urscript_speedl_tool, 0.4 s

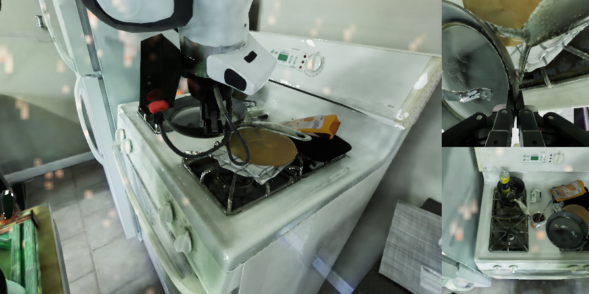R -16 209 401, -3 90 43, 17 43 -89, 6. Camera 341, 2 53 85, 100 -4 0

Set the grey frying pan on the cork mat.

speedl(in_tool([0.140, 0.039, -0.017, 0.00, -0.03, -0.05]), a=5)
rq_move(255)
